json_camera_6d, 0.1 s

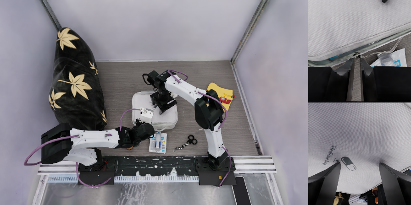R 23 30 964, 3 48 88, 54 73 -42, 70. L -39 137 927, 30 -34 89, 93 30 -20, 11. Camera 947, -2 -51 -86
{"right": {"position": [0.023, 0.030, 0.964], "rotation": [0.841, -0.487, 0.235, 0.539, 0.729, -0.422], "gripper": 0.070}, "left": {"position": [-0.039, 0.137, 0.927], "rotation": [0.205, -0.891, -0.404, 0.931, 0.304, -0.200], "gripper": 0.011}}

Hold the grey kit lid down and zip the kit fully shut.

{"right": {"position": [0.029, 0.037, 0.993], "rotation": [0.841, -0.512, 0.176, 0.533, 0.725, -0.436], "gripper": 0.070}, "left": {"position": [-0.013, 0.125, 0.929], "rotation": [0.142, -0.889, -0.436, 0.960, 0.232, -0.159], "gripper": 0.006}}
